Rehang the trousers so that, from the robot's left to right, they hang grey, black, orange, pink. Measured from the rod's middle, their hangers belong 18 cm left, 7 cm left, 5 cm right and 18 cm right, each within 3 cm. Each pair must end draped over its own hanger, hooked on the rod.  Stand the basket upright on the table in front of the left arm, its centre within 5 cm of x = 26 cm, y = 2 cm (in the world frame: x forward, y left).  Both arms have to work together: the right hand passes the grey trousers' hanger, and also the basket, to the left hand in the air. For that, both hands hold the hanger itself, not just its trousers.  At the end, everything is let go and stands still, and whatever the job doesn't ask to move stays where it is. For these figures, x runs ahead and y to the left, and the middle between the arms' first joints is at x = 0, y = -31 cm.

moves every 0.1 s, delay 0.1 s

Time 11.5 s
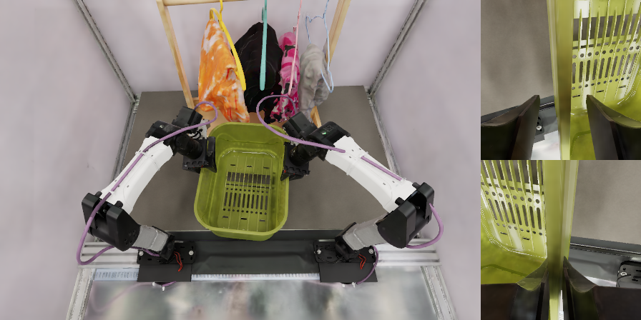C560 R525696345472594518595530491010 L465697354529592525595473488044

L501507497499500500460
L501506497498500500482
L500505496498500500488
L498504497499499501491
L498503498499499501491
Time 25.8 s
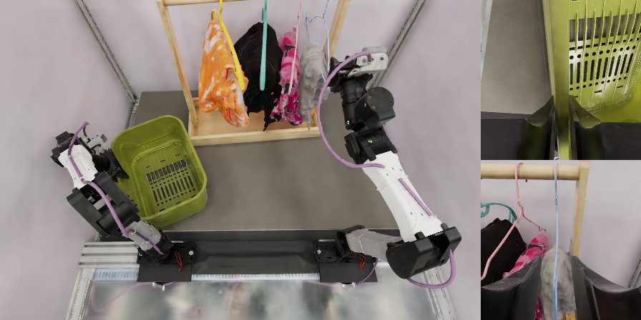C560 R558618395494469595600501506035 L390713351520593530585469542045

R498500545490500500500 L490492515508500505500
R497502558487500499500 L484484521511500508500
R496507562485499499500 L484480521511501508500
R494510562483498499500 L483467519511501508500
R494511562482498499500 L484457514510501507500
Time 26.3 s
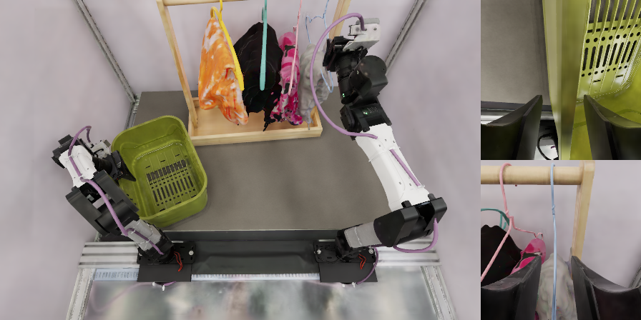C560 R557616415496479598600501504035 L389711351519594530585469542048

R495514556484498499500 L487450508509501505500
R496519550485498499500 L492448503508502504500
R497525539488498499500 L497458501506503502500
R498524532491498499500 L500468501506504502500
R499520521494498500500 L501480503506504501500
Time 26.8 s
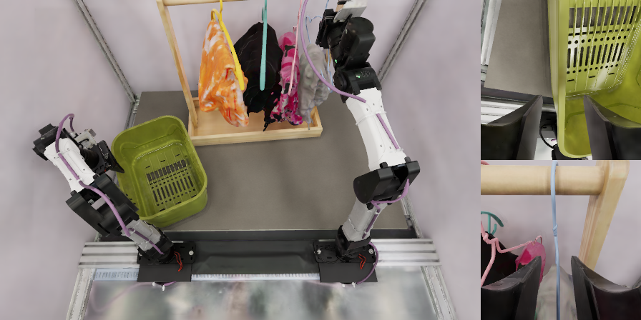C560 R555620434496493600600501504035 L386697351515593533585471543048

R500512515497498500500 L500487505506504501500
R500504508 L498489508507504502500
R501499505 L497489511508504503500
R501498504501499501466 L496490512508503504500
R501499504500499501466 L495490513508503504500
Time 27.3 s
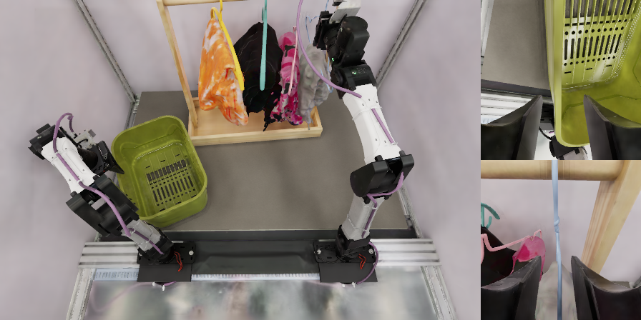C560 R555623437495495600600500505023 L387696349518593532585469543048

R501499504500499501478 L495491512508503504500
R501499504 L495493510507503504500
R501499504 L496496507505502503500
R501499503 L498497504503501502500
L499498502
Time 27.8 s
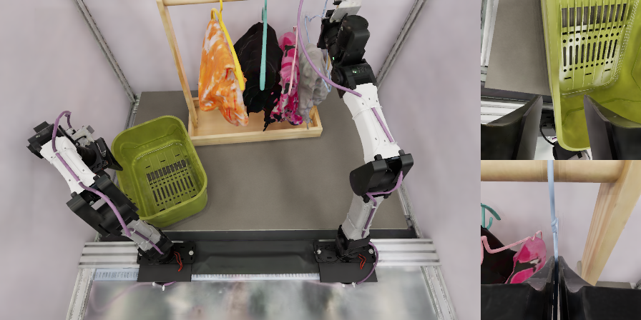C560 R555623438494496600600501506004 L386694352516592537587469539048

L500498501
hold
hold
hold
hold
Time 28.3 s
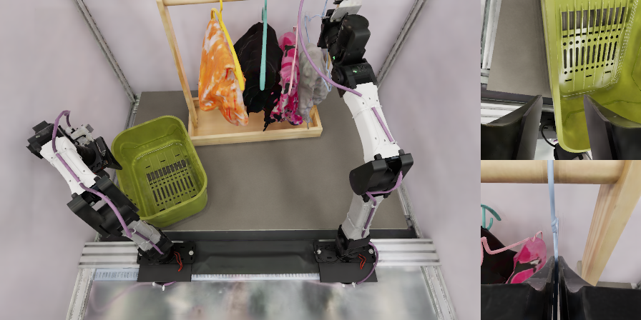C560 R555622438494496600600501506004 L386693352515591538587469538048

hold
hold
R499500500501500500498
R498500501502500500498
R494498502505499500498
R490497503508498500498
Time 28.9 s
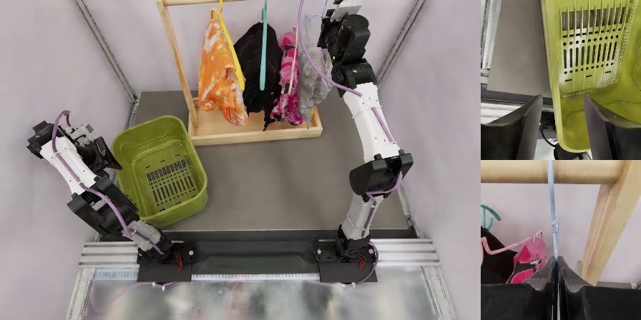C560 R555622438494495600600501506004 L386693352515591538587469538048

R485496504512498500498
R481495503514497500498
R483493500513497500498
R483493501512497500497
R485492500509497499497
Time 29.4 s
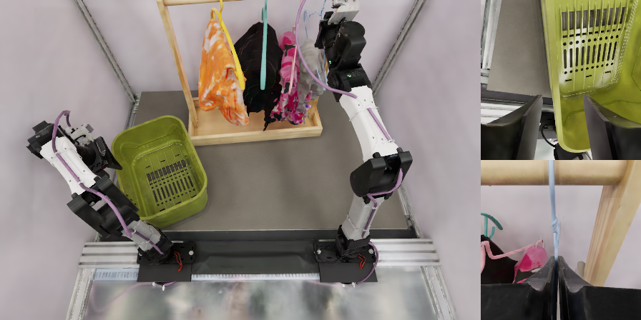C560 R553622440494485599600502506004 L386693352515591538587469538048

R486491498507497499497
R487487496506497499497
R487483494506497499497
R487478492506497499497
R488474490506497499497
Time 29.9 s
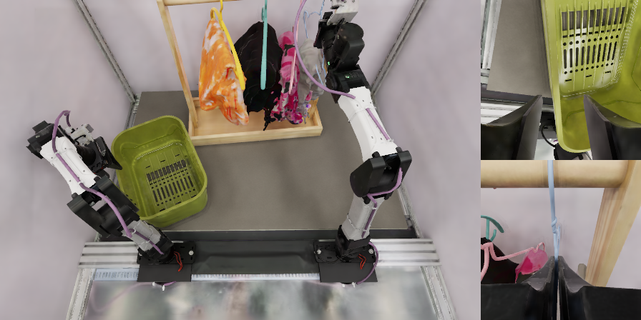C560 R553622440494484598600502507004 L386693352515591538587469538048

R490471489506497499497
R492470487506497499497
R493471486505498499497
R493472486505498499497
R493475487505498499497
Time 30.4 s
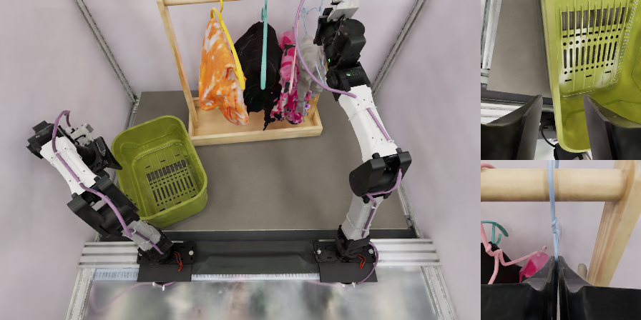C560 R552617439493483598600502507004 L386693352515591538587469538048

R493477488505498499497
R493481490505498499497
R493481490505498499497
R493480490505498499497
R493480490505498499497
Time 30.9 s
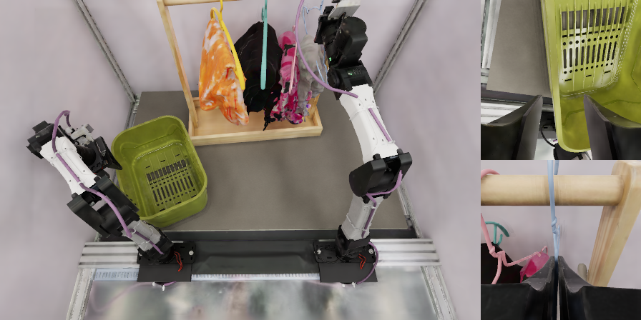C560 R552617438493484598600502508004 L386693352515591538587469539048

R494480491505498500497
R496484492505499500497
R499489494503499500497
R501491495
R502491496
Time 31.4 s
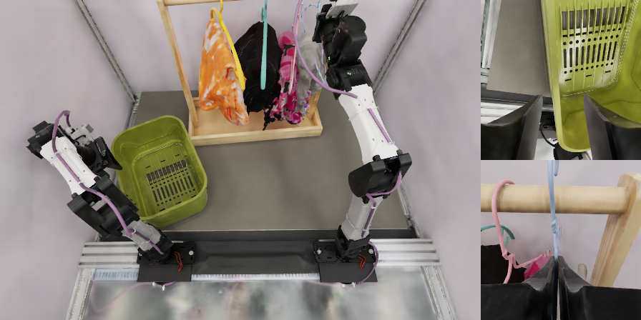C560 R549614437491482598600501510004 L386693352515591538587469539048

R502491496
R503491496
R503491496
R503491496
R502492496
R501493497
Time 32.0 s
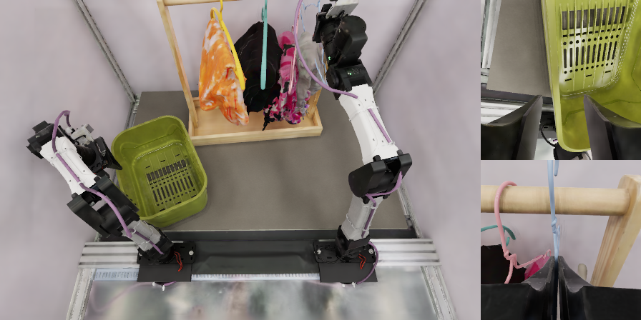C560 R549613436490481598600501510004 L386693352515591538587469539048

R500496498
hold
R500502501
R500503502
R500504502
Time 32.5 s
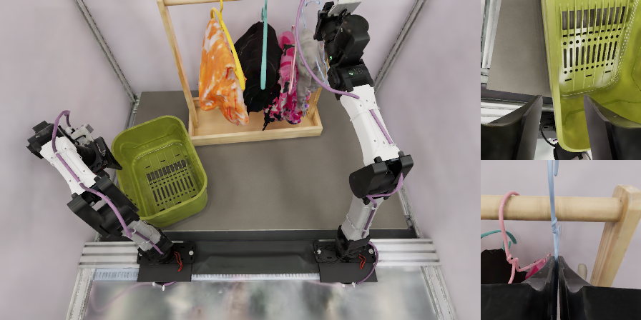C560 R550611435490479597599501510004 L386693352515591538587469539048

R500504501
R500504502
R500504501
R499504501
R499504501
R500502498500500500497 L507497501
R501500495501501501497 L515493502501499500500
R502499486502501501497 L536484501503498500500
R503499477503501501497 L556475500505498500500
R504497464 L574468496507497499500
R503493454502502501497 L581466492508495498500
R502492447501503501497 L581470488508493494500
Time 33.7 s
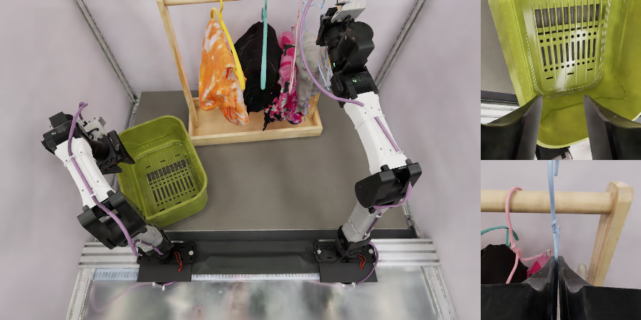C560 R551610426490477597599501511004 L406683353514588545588468534048

R503493444500503500497 L579474487507492492500
R506499444498504499497 L575475485508491489500
R508508446496504498497 L573475485509491488500
R508516447493505497497 L569472484512491486500
R508522448490504496497 L566469485515492484500
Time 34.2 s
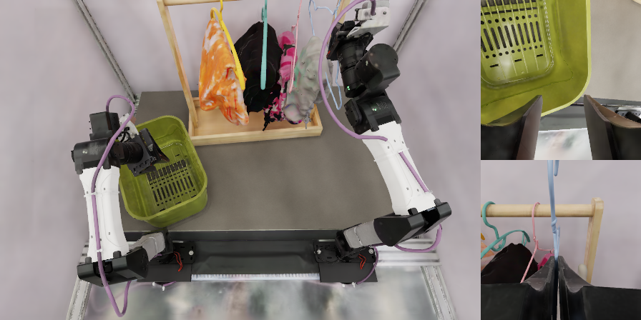C560 R553599398491469595599504511004 L439671345524580555585455527048

R508521448489503495497 L558466488517492481500
R510520447489503494497 L553464491518492479500
R511520447489501494497 L546460495519492477515
R511522448488500493497 L544458498519493475515
R511524450487498492497 L540454500520493473512
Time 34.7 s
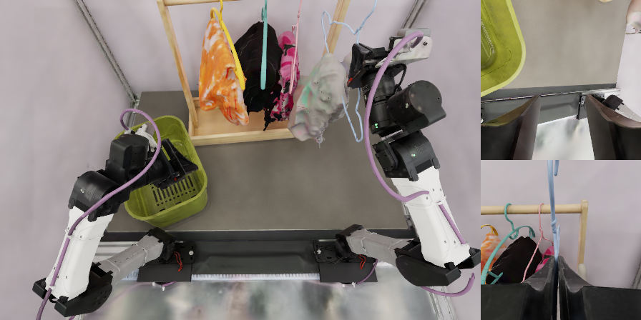C560 R559592366489466594599506513004 L463656331548557567572431507063

R510525453486495491497 L538449499521494470500
R508522452487490491497 L535444497522494468500
R508517448489487491497 L533439496522495466500
R500517449490480492497 L530435491521494465500
R490518451491474492497 L527432488519494465500
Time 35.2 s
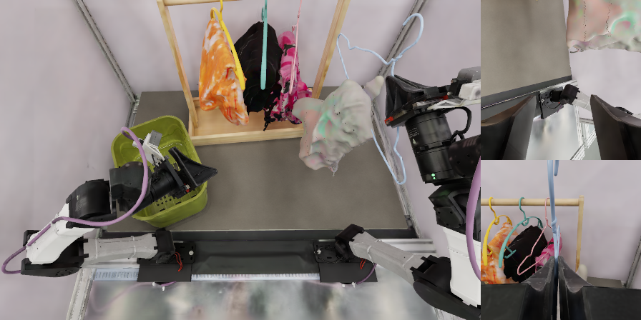C560 R568589340477466591596506527004 L477642323568527569549414485064

R481522465491473491497 L522432482515494466500
R470526476491473489497 L516433480512493469500
R457526485492471489497 L507441481508491474500
R448521490493470490497 L503450482504491480500
R436515501494472492497 L500467489501491487500
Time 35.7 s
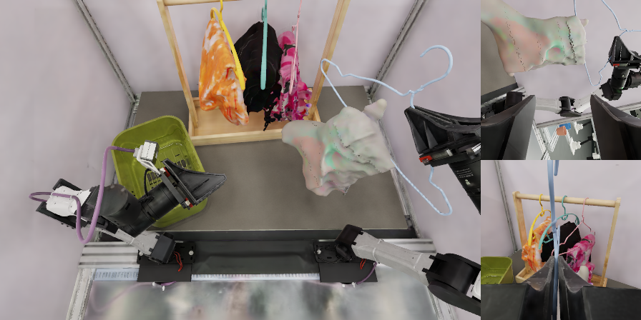C560 R565589324448466579583503556004 L485621309576491565515406470064

R427510510495474494497 L500480495499492493500
R416508525495480494497 L499492500500493497500
R405508539495485494497 L499499502500494500500
R400510548495493494497 L501503500501496501500
R402510551495500495497 L503506499502498503500
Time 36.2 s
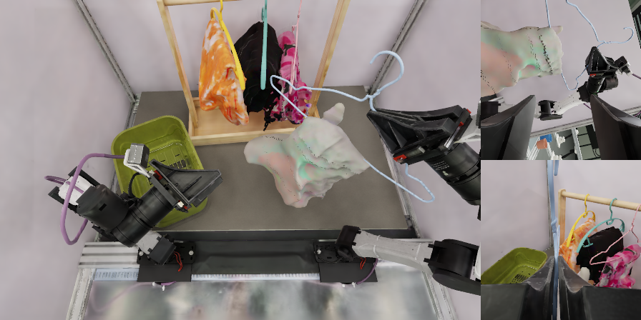C560 R543588327428469562565502576004 L484614309570487570509404473064

R410508549496508496497 L505508497503499503500
R419504546498514497497 L506509496503500504500
R424502542499520498497 L506508496503500503500
R428499538500524498497 L504505497
R433494533500529499497 L503503498
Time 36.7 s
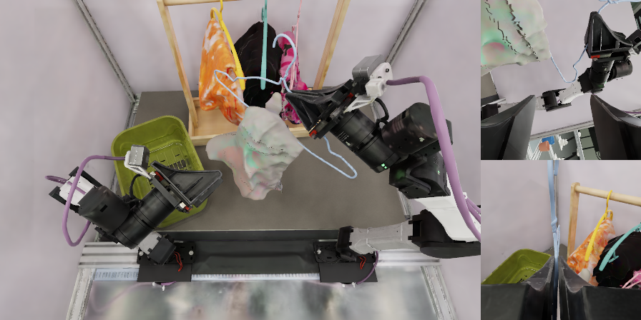C560 R510591340432475569571501571004 L485616308570487571512405472064

R437493529500532499497
R448492522500532500497
R454495517500530500497
R463502511499523499497
R468508505498515498497
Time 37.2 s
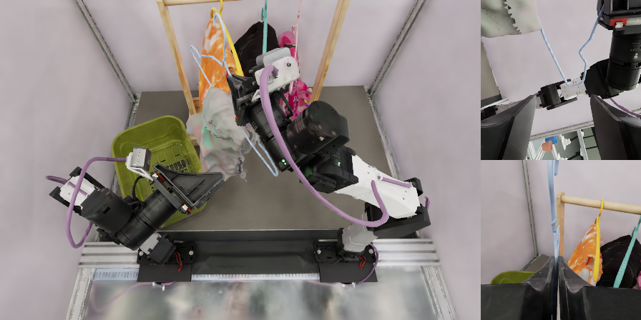C560 R487585346456473586588504546004 L485616308570488571512405471064

R479512503498509496497
R487512502499505495497
R489513502500503494497
R486514501500501493497
R484516500500500492497
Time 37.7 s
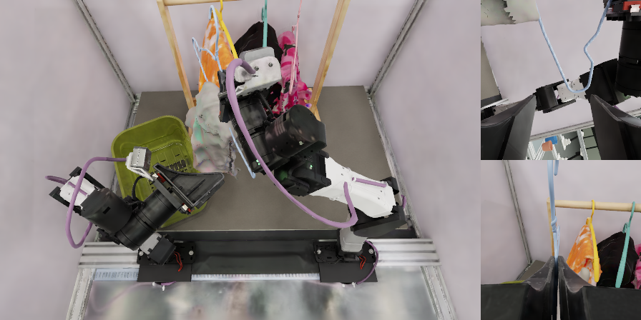C560 R486584347465472589592508539004 L485616308570488571512405471064

R482517500500499491497
R482517500500499491497
R482516500500499492497
R484515500500499492497
R488511499500499494497
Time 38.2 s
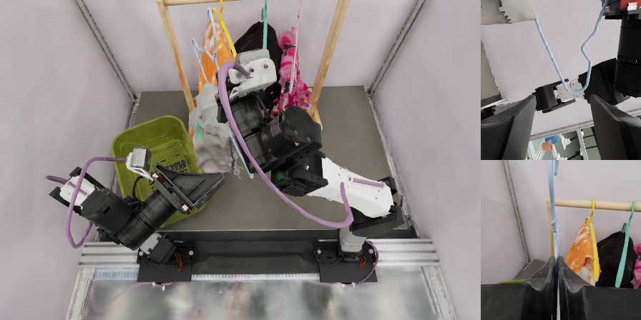C560 R483587347464474589592504539004 L485616308570487570512405471064

R495506499500499497497
hold
hold
R503497499
R504495499
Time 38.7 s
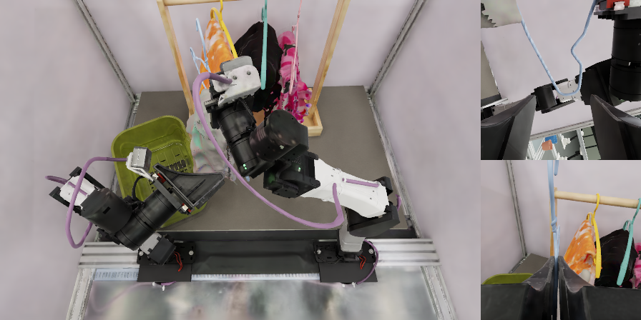C560 R480590347462476589592500539004 L485616308570487570512405471064

R504495499
R504495499
R504495499
R504495499
R504495499
R503495500
R503496500
R502497500
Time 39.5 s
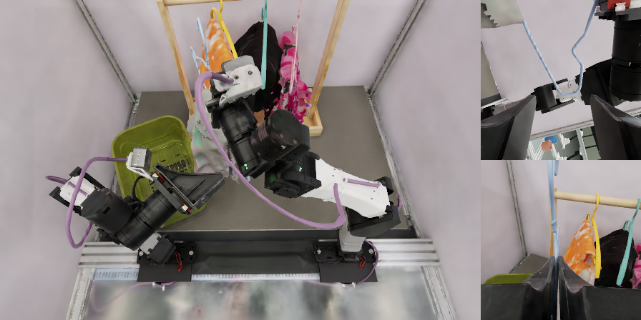C560 R481589347462475589592501539004 L485616308570487570512405471064

R501498500
hold
hold
hold
hold
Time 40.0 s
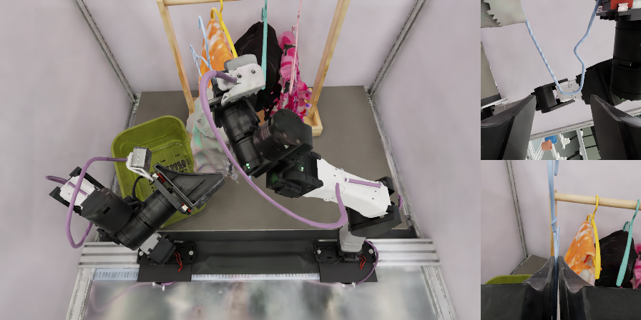C560 R482588347462475589592502539004 L485616308570487570512405471064

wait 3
L503499502500498500500
L508498504499497499500
L518496509499495498500
L528495513498493497500
L532497515499495498500
L533499513
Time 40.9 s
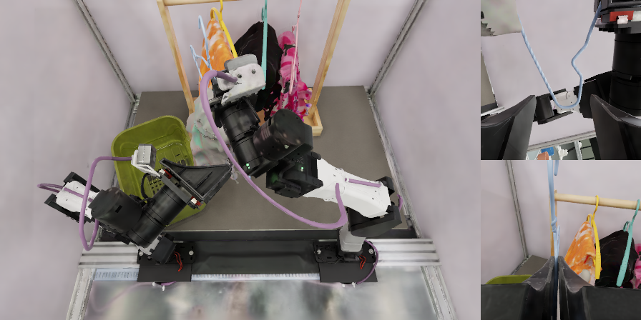C560 R481588347462475589592502539004 L491614312563487577512404473064

L528500512
L522498512499503498500
L515497508499503498500
L511498505499503499500
L506498501
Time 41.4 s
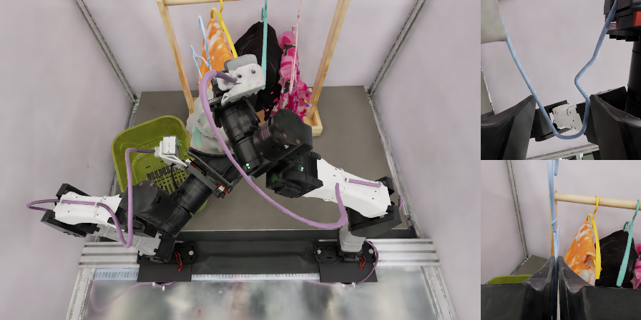C560 R481588347462475589592502539004 L501614317563486576512404473064

L501498501
L498498501500501499460
L496498502500500499460
L496498503500499499460
L496497503500499498460
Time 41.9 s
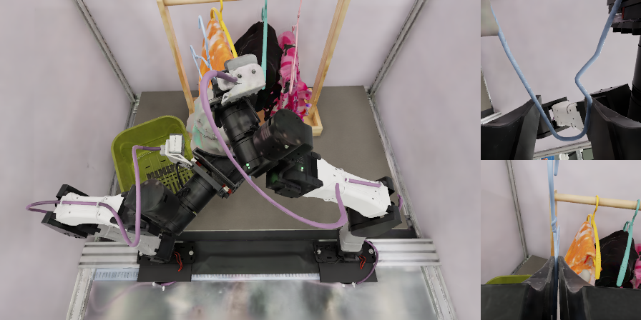C560 R482588347462475589592502540004 L502614316565487575512404473051

L497498503500499499460
L498498503500499499460
L499499502
L499499502
L498499502
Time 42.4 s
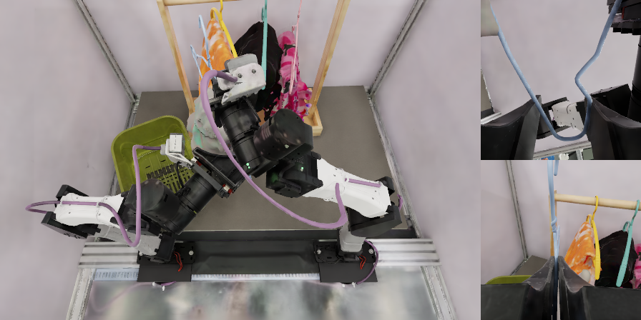C560 R482588347462475589592502539004 L502614316565487575512405473051

L498499502
L498499501
L498499501
L499499502
L498499502
L499500501
L498499501
L499499501
L499500501
R499501500500500499533
R499501500500500499533
R499501500500500499528
L502502497
L504504496501502503490
L504504496501502503490
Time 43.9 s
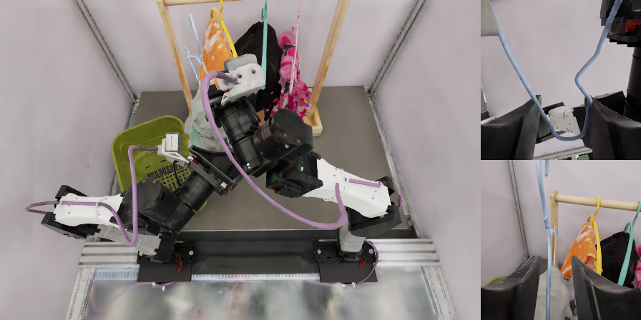C560 R481588347461474589592502540035 L501613318562486577509404475051

L504504496501502503490
R502499497 L503504497501502503490
R503496494 L503503497501502503490
R507490485499503498500 L503503498
R512483478498504498500 L502501497
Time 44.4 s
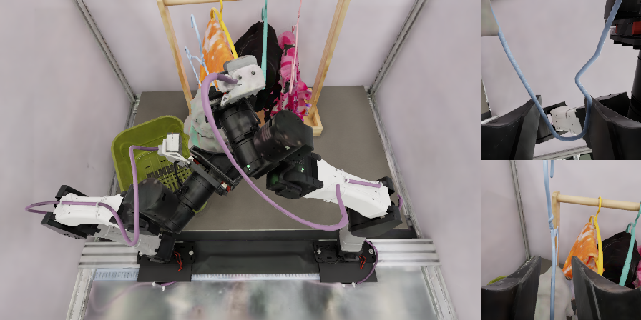C560 R482585343460473588591504542035 L501614318563487577512404474051

R525483477498505496500 L501499498
R534489481497506493500 L500497499
R551502498498508491500 L499497500
R569506512499509494500 L499496500
R569517538500515496500 L495498500501499499490
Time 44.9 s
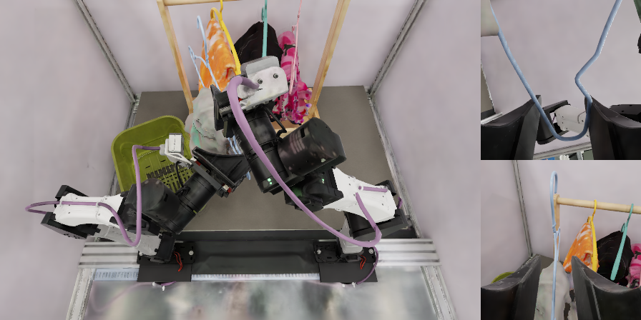C560 R490583336459476588591498541035 L502615317564487576513404473051

R563521558501521502500 L492501501502498500490
R545531570501524503500 L484509501503497501490
R522544569502522500500 L476518501504496502490
R511549566503518498500 L466519499503497502490
R515546565504516500500 L459514500502497502490
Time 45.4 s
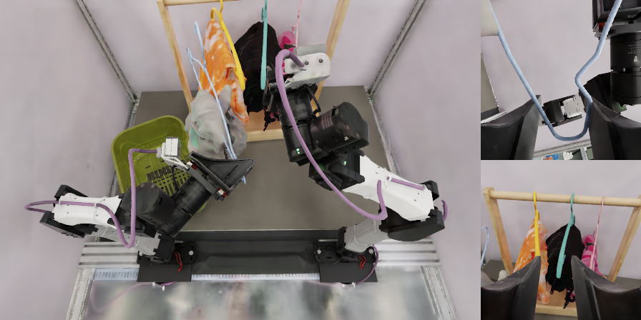C560 R512595362488476596599496512035 L497619316566487574514405471051

R526540562506514504500 L456506500501499501490
R533534560507514507500 L457505500501501502490
R534532556508512507500 L462506502502502504490
R533530552508511507500 L468510502503503507490
R523524541507507506500 L478510503503501507490
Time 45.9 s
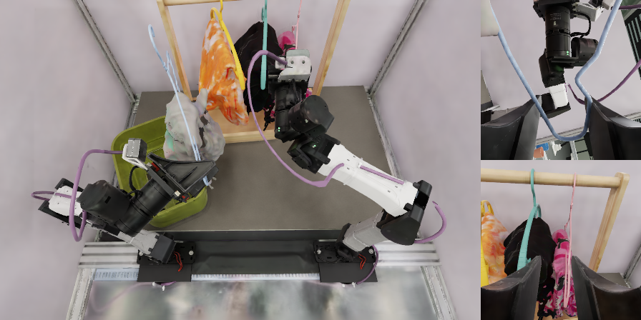C560 R526613388511472595599497488035 L478616315570483570504404472051

R514521532506505504500 L486507503503501507490
R503513519504501503500 L494506502503499506490
R500507510503500502500 L498506502503498506490
R499504506 L499505501502499504490
R500504505 L499505502502498504490
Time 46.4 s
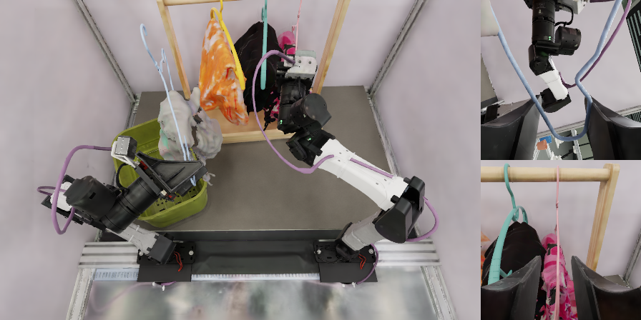C560 R529616393514469594599501485035 L476617315571484568506405471051

R500506505 L499504502502498504490
R500507506 L498504503502498503490
R499507505 L499503502501498503490
R499506505 L499502502
R498504503 L499502501
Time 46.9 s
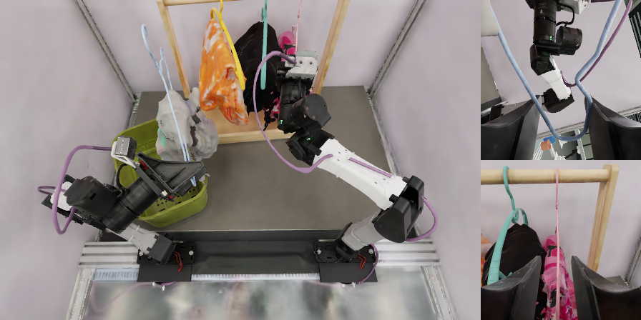C560 R529617394514469594599501485035 L475618315571485569509405470051

hold
hold
hold
hold
hold
